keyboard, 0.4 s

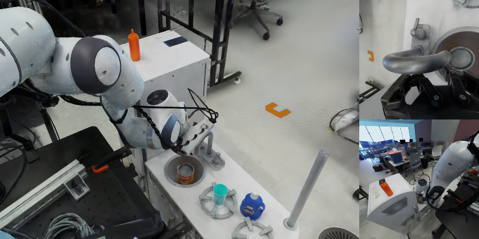R 55 854 770, 35 91 21, -64 40 -65, 45. Camera 924, 0 67 74, 100 0 0

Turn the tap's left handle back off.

> r1 s1
